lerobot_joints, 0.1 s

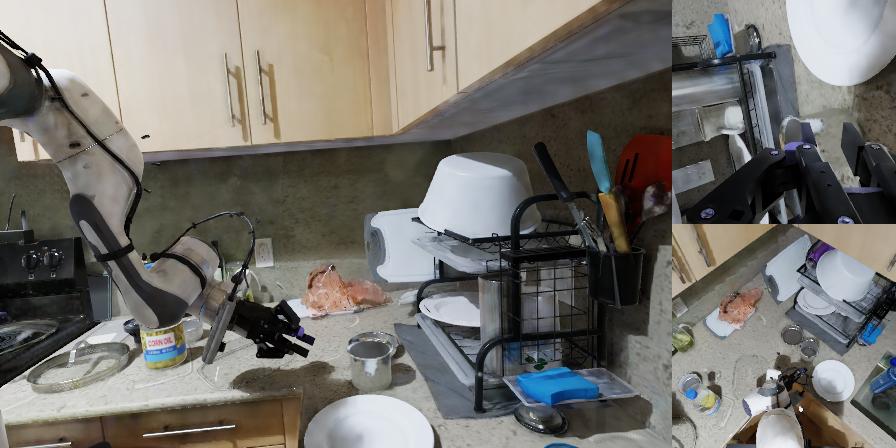R joints -1 -2 8 -151 -104 131 61, 504 -76 129, 57 -67 -48, -24 42 -87, 26. Camera 88 -642 457, 68 73 -12, 72 -69 -8
{"j1.pos": -0.7, "j2.pos": -2.1, "j3.pos": 8.1, "j4.pos": -151.3, "j5.pos": -103.7, "j6.pos": 130.6, "j7.pos": 60.5, "grip.pos": 30}

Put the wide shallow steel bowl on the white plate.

{"j1.pos": -0.9, "j2.pos": 0.7, "j3.pos": 7.7, "j4.pos": -147.9, "j5.pos": -98.1, "j6.pos": 131.9, "j7.pos": 52.1, "grip.pos": 30}
